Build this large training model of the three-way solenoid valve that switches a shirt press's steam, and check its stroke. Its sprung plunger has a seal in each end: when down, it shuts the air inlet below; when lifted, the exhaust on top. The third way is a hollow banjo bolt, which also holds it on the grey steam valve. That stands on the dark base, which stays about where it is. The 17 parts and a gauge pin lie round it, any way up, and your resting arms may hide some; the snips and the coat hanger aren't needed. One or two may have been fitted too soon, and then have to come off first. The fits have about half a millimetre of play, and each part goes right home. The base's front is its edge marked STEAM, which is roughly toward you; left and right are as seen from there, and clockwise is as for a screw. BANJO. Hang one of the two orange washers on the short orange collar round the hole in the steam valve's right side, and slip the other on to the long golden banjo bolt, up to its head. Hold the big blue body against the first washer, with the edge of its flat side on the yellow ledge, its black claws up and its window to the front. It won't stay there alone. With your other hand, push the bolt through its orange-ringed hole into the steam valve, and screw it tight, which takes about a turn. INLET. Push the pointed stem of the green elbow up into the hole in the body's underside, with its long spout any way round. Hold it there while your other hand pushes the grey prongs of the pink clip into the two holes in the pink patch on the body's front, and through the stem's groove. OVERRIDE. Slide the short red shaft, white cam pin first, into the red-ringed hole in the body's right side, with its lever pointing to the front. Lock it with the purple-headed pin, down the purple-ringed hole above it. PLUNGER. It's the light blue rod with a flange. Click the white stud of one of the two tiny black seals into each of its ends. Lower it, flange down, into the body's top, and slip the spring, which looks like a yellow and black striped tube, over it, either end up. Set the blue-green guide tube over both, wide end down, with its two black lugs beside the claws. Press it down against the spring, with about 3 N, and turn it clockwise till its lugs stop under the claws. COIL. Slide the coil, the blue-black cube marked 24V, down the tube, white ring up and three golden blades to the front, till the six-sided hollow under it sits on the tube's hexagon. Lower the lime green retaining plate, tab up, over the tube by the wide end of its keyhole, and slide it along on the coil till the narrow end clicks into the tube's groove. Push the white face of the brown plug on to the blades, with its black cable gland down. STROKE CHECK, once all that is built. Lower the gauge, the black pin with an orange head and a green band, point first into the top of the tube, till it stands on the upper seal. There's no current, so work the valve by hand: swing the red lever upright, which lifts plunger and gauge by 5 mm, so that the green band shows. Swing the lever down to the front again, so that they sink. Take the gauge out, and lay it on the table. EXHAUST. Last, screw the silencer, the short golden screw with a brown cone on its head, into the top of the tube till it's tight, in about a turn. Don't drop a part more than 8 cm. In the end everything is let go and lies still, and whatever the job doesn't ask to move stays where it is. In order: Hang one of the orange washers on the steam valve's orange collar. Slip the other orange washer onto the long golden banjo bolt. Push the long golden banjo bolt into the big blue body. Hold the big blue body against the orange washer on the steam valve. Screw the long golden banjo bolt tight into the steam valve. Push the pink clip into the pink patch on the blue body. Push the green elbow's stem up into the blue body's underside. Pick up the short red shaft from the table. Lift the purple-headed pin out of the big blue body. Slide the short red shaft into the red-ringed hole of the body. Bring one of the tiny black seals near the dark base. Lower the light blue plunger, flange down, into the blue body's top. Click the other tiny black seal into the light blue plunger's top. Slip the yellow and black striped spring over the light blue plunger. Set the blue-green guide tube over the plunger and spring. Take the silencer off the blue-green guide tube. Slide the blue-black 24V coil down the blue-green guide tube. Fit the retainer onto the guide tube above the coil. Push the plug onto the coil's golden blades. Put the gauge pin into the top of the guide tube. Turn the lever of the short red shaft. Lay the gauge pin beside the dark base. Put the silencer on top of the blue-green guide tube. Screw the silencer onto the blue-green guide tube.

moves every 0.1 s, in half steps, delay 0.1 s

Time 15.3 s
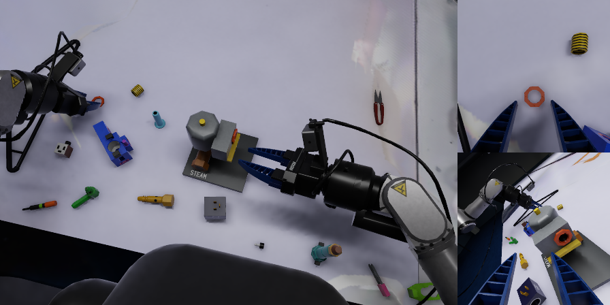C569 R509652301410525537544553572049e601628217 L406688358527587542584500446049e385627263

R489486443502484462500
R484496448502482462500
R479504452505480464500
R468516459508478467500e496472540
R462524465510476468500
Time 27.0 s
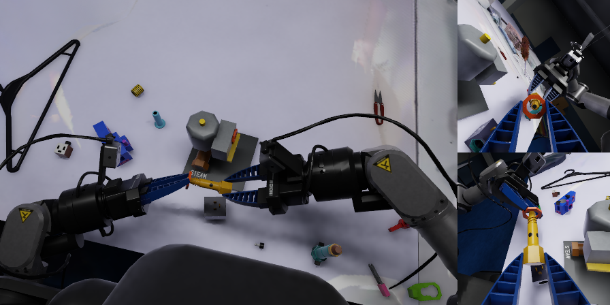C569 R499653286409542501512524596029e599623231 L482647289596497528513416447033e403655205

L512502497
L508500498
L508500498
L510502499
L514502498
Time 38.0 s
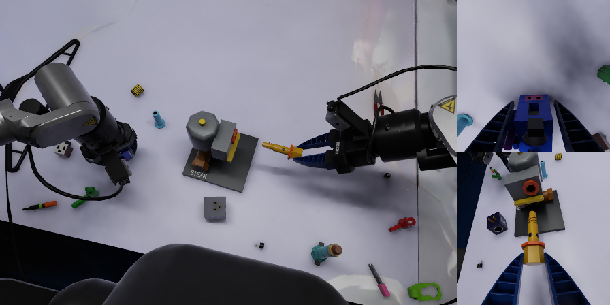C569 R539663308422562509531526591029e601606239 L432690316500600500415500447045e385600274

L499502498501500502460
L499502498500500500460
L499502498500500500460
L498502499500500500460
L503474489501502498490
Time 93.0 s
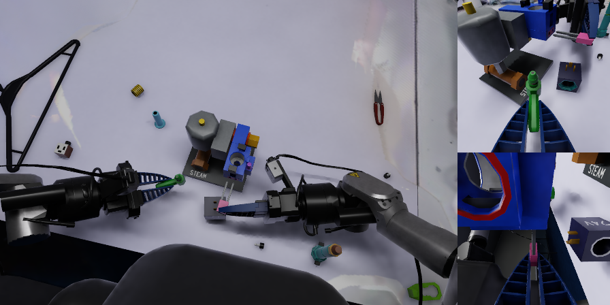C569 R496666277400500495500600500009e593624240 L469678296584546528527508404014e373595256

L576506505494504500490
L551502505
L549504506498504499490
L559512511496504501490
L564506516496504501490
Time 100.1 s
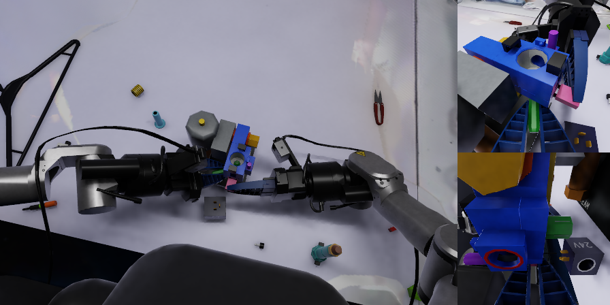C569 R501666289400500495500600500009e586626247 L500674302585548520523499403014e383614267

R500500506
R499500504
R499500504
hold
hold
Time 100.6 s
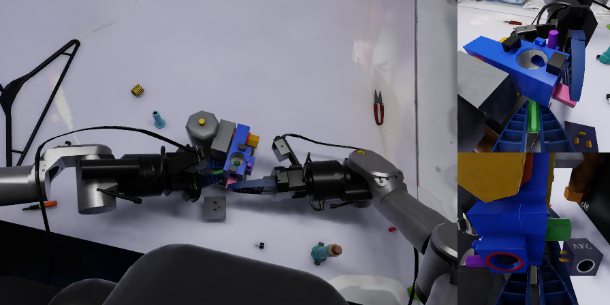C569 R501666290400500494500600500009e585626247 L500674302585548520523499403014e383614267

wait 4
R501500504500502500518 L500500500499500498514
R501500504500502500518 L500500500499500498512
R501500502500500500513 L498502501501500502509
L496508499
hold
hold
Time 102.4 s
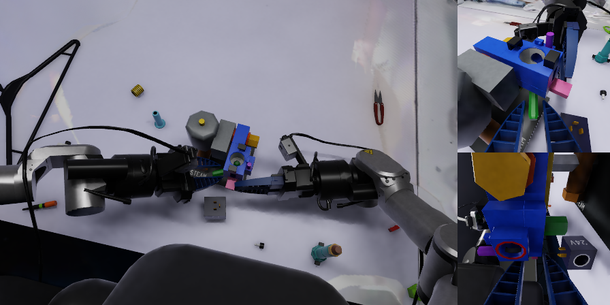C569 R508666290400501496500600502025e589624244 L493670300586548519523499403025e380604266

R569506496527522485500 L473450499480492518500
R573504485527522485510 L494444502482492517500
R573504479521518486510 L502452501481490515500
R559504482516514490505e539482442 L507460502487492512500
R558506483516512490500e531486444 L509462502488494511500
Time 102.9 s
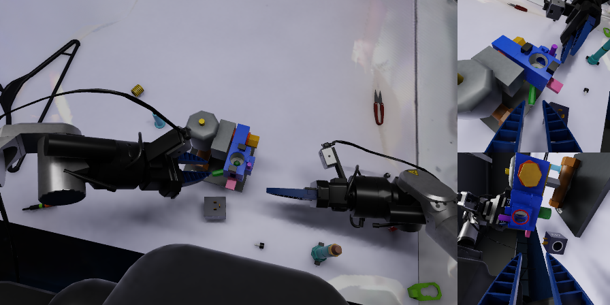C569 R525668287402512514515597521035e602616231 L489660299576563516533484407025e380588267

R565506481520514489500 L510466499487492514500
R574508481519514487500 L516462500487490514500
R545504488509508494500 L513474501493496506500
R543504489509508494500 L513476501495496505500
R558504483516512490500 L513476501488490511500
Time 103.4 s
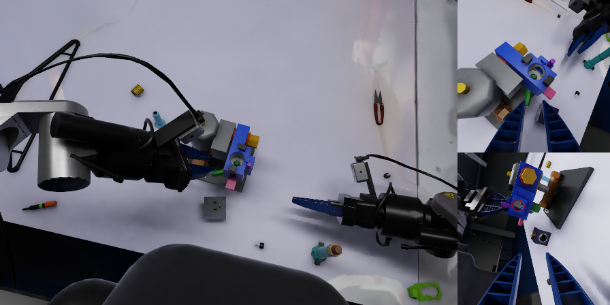C569 R538669283404517524525591533035e608612219 L491654299567573513542477412025e384585271

R573510477517514485500 L521466501489492513500
R551506482510510491500 L515476502494494508500
R550506485510510491500 L517478502494492508500
R561506480515510488500 L518478499489490513500
R572510475515512486500 L525470500491490513500
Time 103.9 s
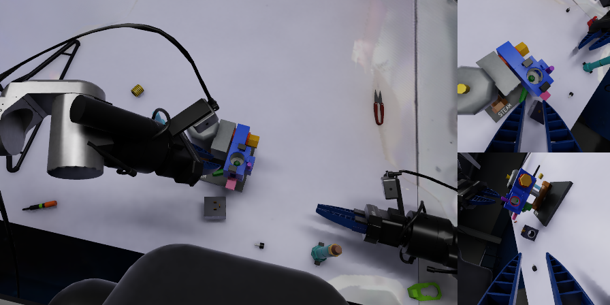C569 R553671278409523535537582543035e611607210 L495649298557581510552473419025e391584277

R551506482510508491500e504494468 L517478502494492508500
R551508482510508489500e502494468 L519482501494494508500
R561508482515510488500 L521482501491488513500
R574510476515512486500 L525476500491488513500
R552508484510510489500 L518482499494494508500
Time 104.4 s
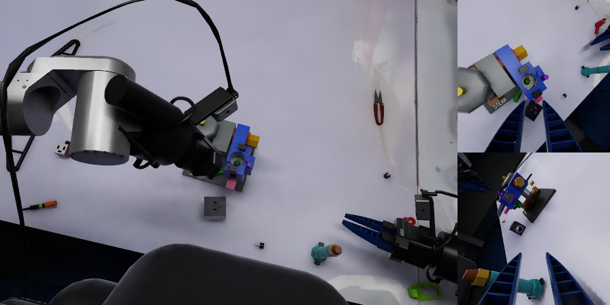C569 R568673272415527545549572549035e612604203 L499644298547588508563473427025e402581284

R552508484509510487500 L519486501494492510500
R563508481515510486500 L521488501491486515500
R574512476516512483500 L524484498491486515500
R548510485510508489500 L516490500496492509500
R548508485509510487500 L516492500496490509500
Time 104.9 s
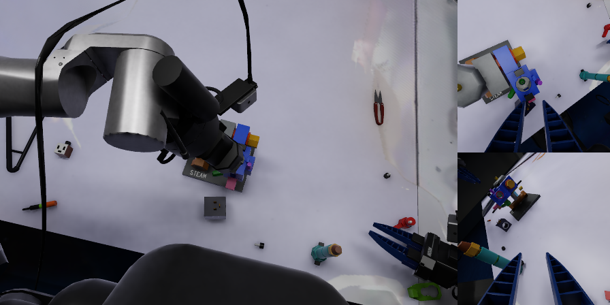C569 R581676268422530555560561552035e612602198 L504641297537593506572475436025e415578289

R562508486516512481500 L518494499491484515500
R567514480512512482500 L522492498491486515500
R566512483516514481500 L523496500492484519500
R571514486519516477500 L523500500493480520500
R552514486510512483500 L518500499495486514500
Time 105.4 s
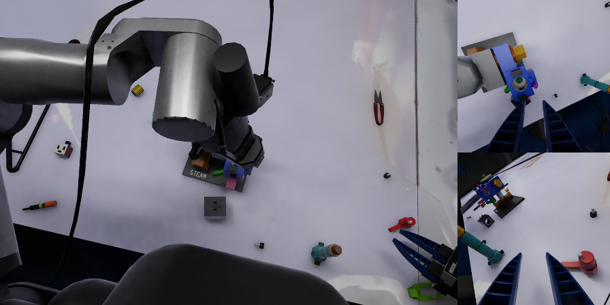C569 R597678264435533568575540553035e611602194 L508641297521598504585483450025e429575291

R546512494512512482500e495508472 L513504501496484516500
R547512498517514479500e494510470 L511510503494480518500
R540510496512512482500 L511508501495486514500
R532510502510512483500 L505508503497488511500
R527508509511514480500 L502510501498490509500
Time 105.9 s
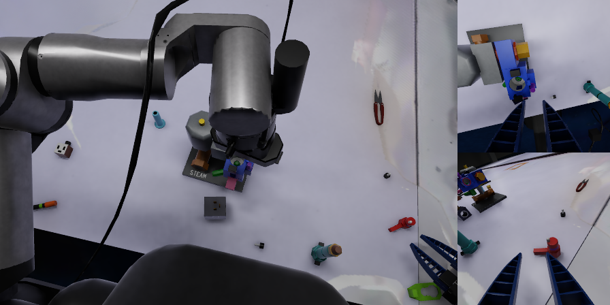C569 R607681264448534578585521548035e610603189 L511643298508600501593493463025e441574292

R520508507510512483500 L502510499500492506500
R513504503506506490500 L500504500
R506504507504506493500 L501502502501498504500
R504504514504506491500 L501504502499496504500
R501502512504506491500 L502504501
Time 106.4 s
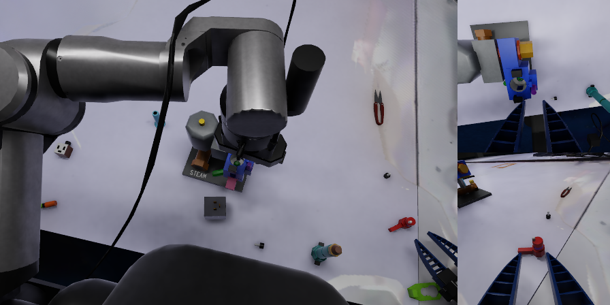C569 R610683266457534584590509542035e610602186 L511645298504600501595497468025e445575291

R505500513506506490500 L501504502499496504500
R503504510504506493500 L500506500499496504500
R503504512504506493500 L502504499499496504500
R500502508503504495500
hold
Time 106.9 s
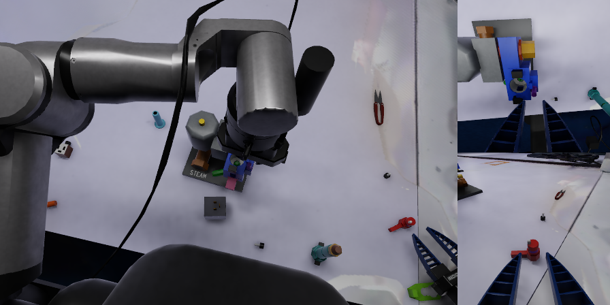C569 R610684268464534587592501538035e610602185 L511646298500600500596500470025e447575291

hold
hold
hold
R495506514
R488512526499498498500
R483510531
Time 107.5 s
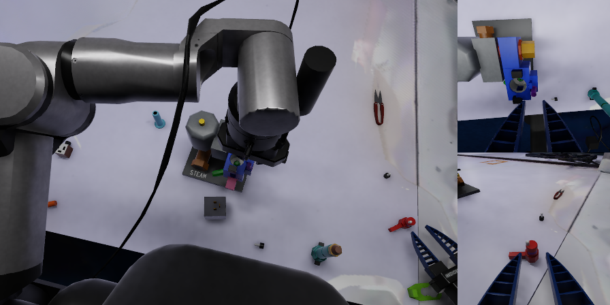C569 R610685271464534587592500538035e610602185 L511646298500600500596500470025e448575291

R485510529
R489508520
R492504510
R497502503500500500465
R498502501500500500465
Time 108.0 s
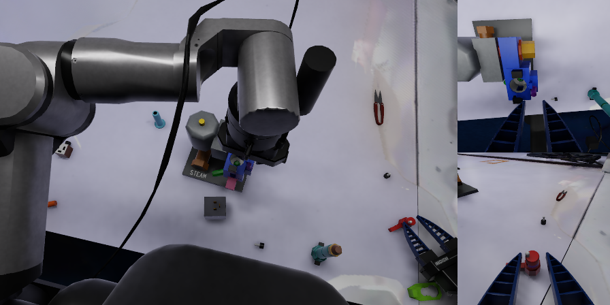C569 R608686275464534587592500539020e610604187 L511646298500600500596500471025e448575291

R498502501500500500480
R498502501500500500481
R499502498500500500481
R499502498500500500481
R499490502496496499490
R496478507491492496490
R494478516482484488490
R491490519475478484490
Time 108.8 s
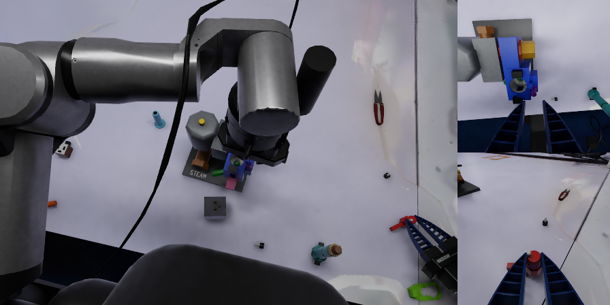C569 R607685276460542581590500544019e611599190 L511646298500600500596500471025e448575291

R493490522475476482490
R493490522477476483490
R495488522478476481490
R497490521480474478490
R495488522482474478490
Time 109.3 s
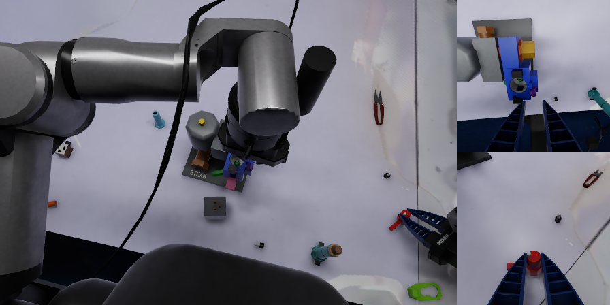C569 R604685279453567558578500563019e612590198 L511646298500600500596500471025e448575291

R497486521482476478490
R494486518484476477490
R494488516485476475490
R491492513487478472490
R491492513489478472490
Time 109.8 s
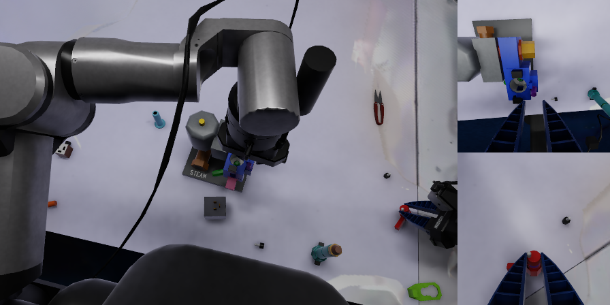C569 R604684282462585536563495578019e612587204 L511646298500600500596500471025e448575291

R492492508490480470490
R491492506491484467490
R492494502493486467490
R496496499493488465490
R496498493490492463490
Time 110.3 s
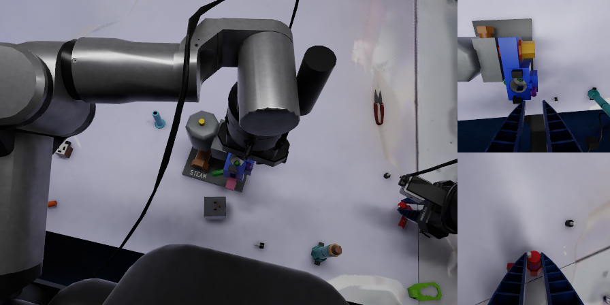C569 R605684283488596524549485586019e612585209 L511646298500600500596500471025e448575291

R492498494491494465490
R492502492489496466490
R494504491487496464490
R494506491485500467490
R496506491485504467490
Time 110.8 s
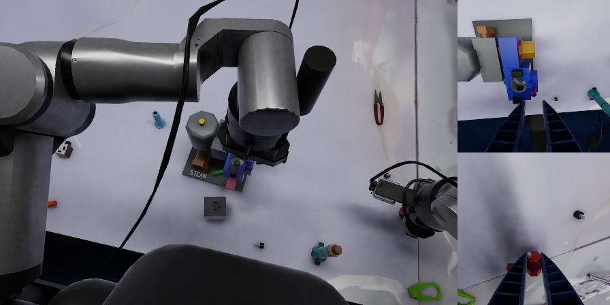C569 R605685280520597512542480588019e611589217 L511646298500600500596500471025e448575291

R498510492486504471490
R497514495490506478490
R500514494491506482490
R501512498496502491490
R500512500
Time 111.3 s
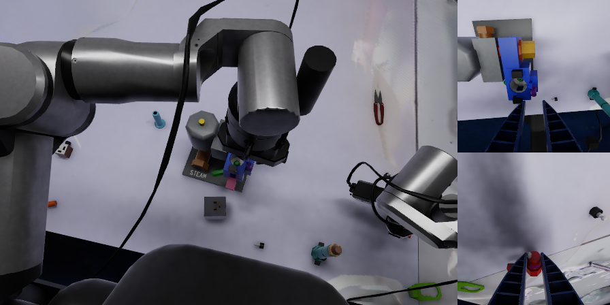C569 R604688278538592503542480589019e608596227 L511646298500600500596500471025e448575291

R506512498e495484512
R503512497e496478516
R508502500
R506500500
R504500499
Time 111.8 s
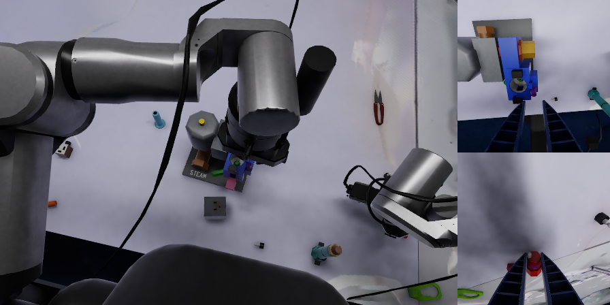C569 R604690278539592503542480588019e607595229 L511646298500600500596500471025e448575291

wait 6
R502498499500502500517 L500518500
R502498499500502500517 L498532501
R502500499500500500514 L496540499
Re496484509 L498536499
R496490499e496474509 L499526498
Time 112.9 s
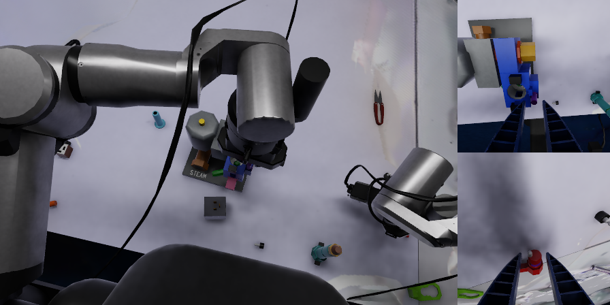C569 R604691278538592503543480588036e607594229 L511653298500600500596500471025e447577292

R494476500 L499514498
R487468499501496502500 L500506500500500500475
R483464498502492506500 L500504500500500500475
R492472492504480514500 L500502500500500500488
R502484485505470519500 L500502500500500500492
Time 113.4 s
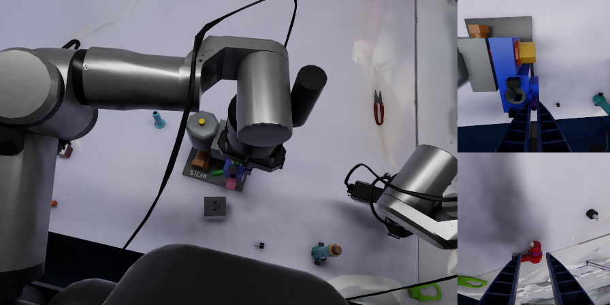C569 R602683278534594507535480591036e608587224 L511654298500600500596500471008e447579292

R516486467506470521491 L500502500500500500492
R520484458506472521491 L500502500500500500492
R522496459506472521495 L500490500
R520510466504472522500 L500476500
R516510475495442503500 L500458500
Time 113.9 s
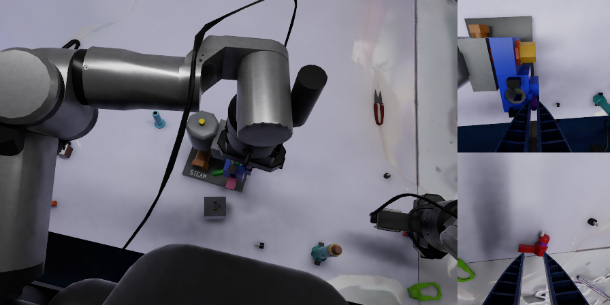C569 R605682270510598518509481598027e610577206 L511653298500600500596500471008e447578292

R510504491492410486500 L500448500
R498504499492398484500 L482454511496502499492
R499504496491398482500 L464464522493506498492
R499502496492412484500 L446476524493504496492
R497502497493422487500 L438484523492502494492
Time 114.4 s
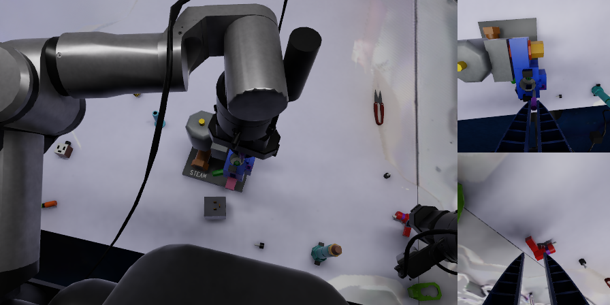C569 R607682269510598518425495566027e610575201 L504643301501600496595498468008e441575292

R498502499496436491500 L441490520492502494492
R501504498499472496500 L444494515496500493492
R499508498 L447498512498498492492
R499508498 L455500510498498492492
R498508499 L465500507498500492492
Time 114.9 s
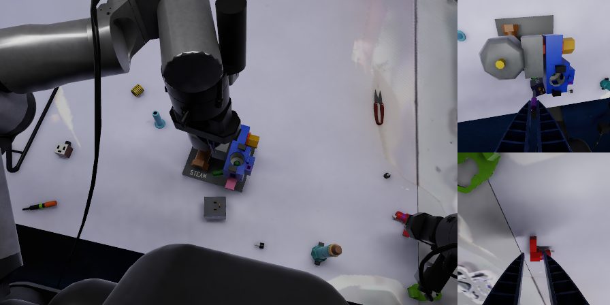C569 R607682269509598519410500543027e610575200 L490642305507599493594491468008e425576291

R498506499 L476498504
R495502495506500498500 L482498503500498494492
R492498494509500496500 L484498502501496489492
R490500486510500497500 L482500503499496490492
R494502491506500500500 L490498501
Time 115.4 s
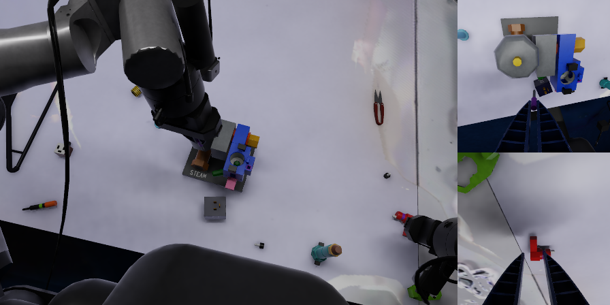C569 R606682269512596525410500543027e609574199 L485643306514599493594484470008e416577290

R495506489504502499500 L492498500501500496492
R494506493510502497500 L490498503502500493492
R491510488510500497500 L486500504500498494492
R492512486508500498500 L488500503500498494492
R491510488508500498500 L490498501500498494492
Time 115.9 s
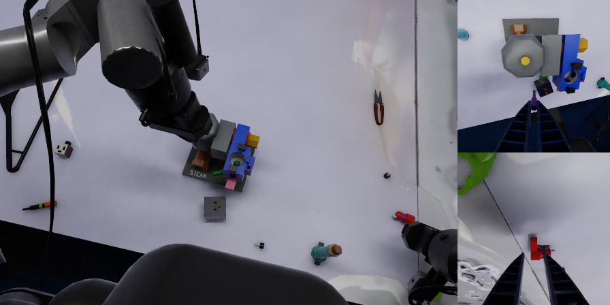C569 R606683268516593532410501543027e609573196 L483643307519598494594480471008e411578288

R493506489 L494498500
R492506492
R495504497
R495504497
R495504497
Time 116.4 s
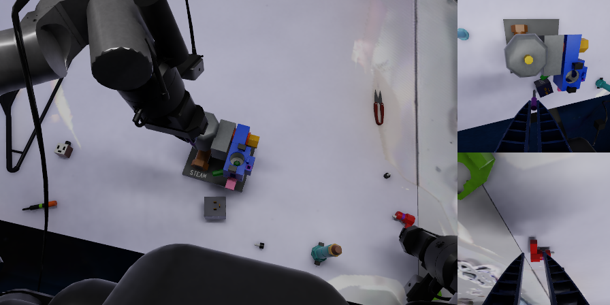C569 R606684267517593534410501543027e609572195 L482643307520598494593479472008e408578287

R496502499
hold
hold
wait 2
R503514503
R506528507
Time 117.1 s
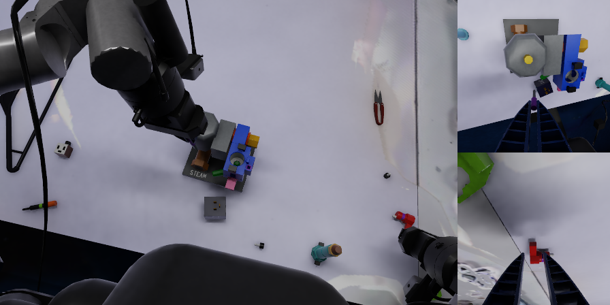C569 R605685267516593534410500543027e609573196 L482643307521598494593478471008e408578287

R508536506
R508534506
R505522505
R505512503
R504506501500498500473
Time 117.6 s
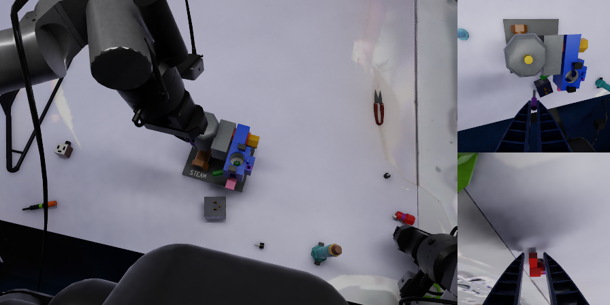C569 R606691269516593534410500543027e610577200 L482643307521598494593478471008e408578287

R504504499500498500473
R503502497499500498487
R503502497499500498489
R501502498500500500489
R499500498500500500489
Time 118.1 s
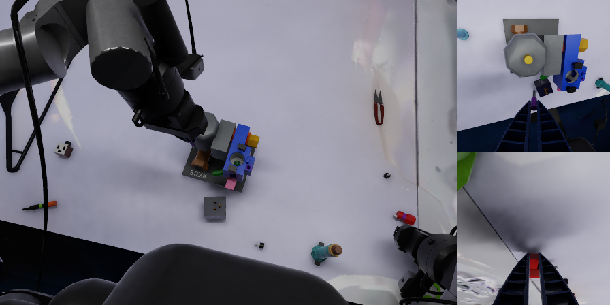C569 R607691269516592535409500542012e610577200 L482643307521598494593478471008e408578287

R490478503496500501490
R479454508493500504490
R454436529493500506490
R431434537493500506490
R421448539496496507490
